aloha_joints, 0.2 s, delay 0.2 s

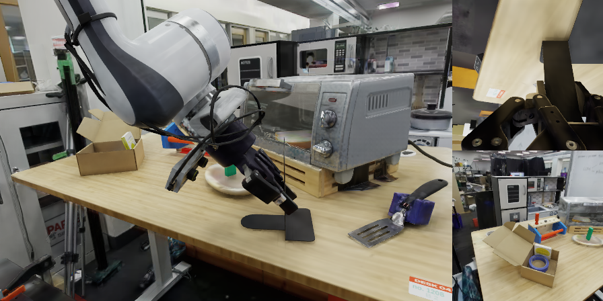R joints -9 4 -24 -148 -107 157 138, 395 -300 70, 23 -62 -75, 94 34 0, 32. Camera -25 -445 296, 81 51 -29, 51 -86 -7
[-0.165, 0.065, -0.423, -2.584, -1.875, 2.741, 2.405, 0.38]

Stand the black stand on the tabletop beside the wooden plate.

[-0.163, 0.066, -0.425, -2.583, -1.875, 2.742, 2.406, 0.68]
